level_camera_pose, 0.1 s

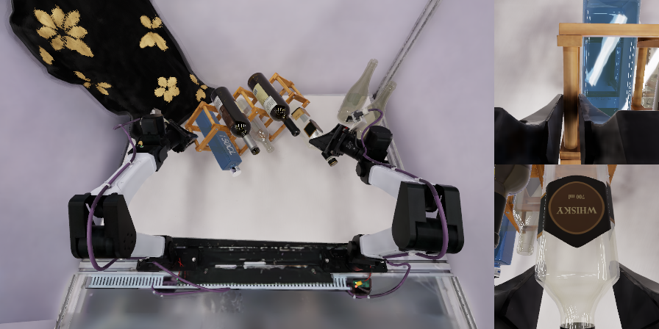R 227 695 485, -65 23 73, 63 70 34, 65. L -222 695 513, 23 58 78, 63 -70 33, 12. Camera 854, -3 87 49, 100 3 0
R557674371435523573563570534065 L445674378523558578563430533012

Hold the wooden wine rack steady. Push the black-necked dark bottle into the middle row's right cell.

R555674374435523573563570534024 L445674378523558578564430533000
